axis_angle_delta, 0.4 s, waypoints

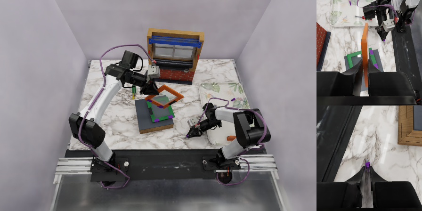R 156 -142 21, -26 82 -51, 95 30 0, 9. L 289 40 286, -6 -89 -45, -100 3 6, 10. Camera -167 47 949, 50 -1 -87, -2 -100 0

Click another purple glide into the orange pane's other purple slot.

right position: -0.7 -0.6 7.1; rotation: 0.12 0.57 -0.82 11.2; gripper: 0.0
left position: 0.9 -2.2 0.0; rotation: -0.47 0.62 0.63 20.1; gripper: 0.0
